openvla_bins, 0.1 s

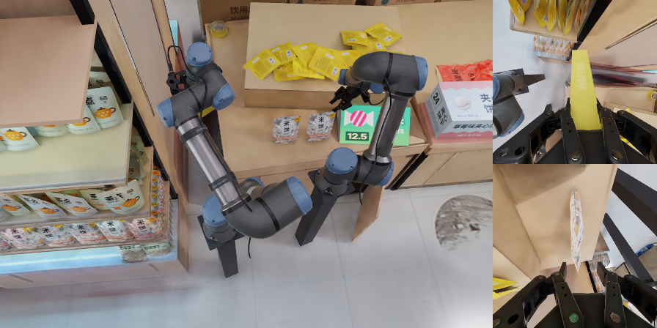R 459 -306 1924, -65 52 55, 11 78 -61, 55. L -186 -223 1333, -17 31 94, -20 -94 27, 39. Camera 2463, 0 -46 -89

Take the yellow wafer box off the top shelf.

128 128 128 128 128 128 163 141 128 143 126 137 124 0
